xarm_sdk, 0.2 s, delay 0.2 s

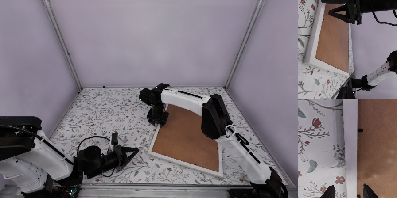R 338 -26 40, 12 -2 -99, -33 -95 -2, 35. L 142 74 104, 52 -84 -18, -7 -25 97, 0. Camera -179 3 650, 77 2 -63, 2 -100 -2
right.set_servo_cartesian([338.0, -26.2, 40.3, -179.0, -6.7, -19.1])
right.set_gripper_position(336)
left.set_servo_cartesian([142.4, 73.7, 104.2, 100.5, -10.6, 29.8])
left.set_gripper_position(0)

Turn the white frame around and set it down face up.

right.set_servo_cartesian([336.0, -27.0, 22.6, -180.6, -5.8, -17.8])
right.set_gripper_position(345)
left.set_servo_cartesian([142.4, 73.7, 104.1, 100.6, -10.6, 29.8])
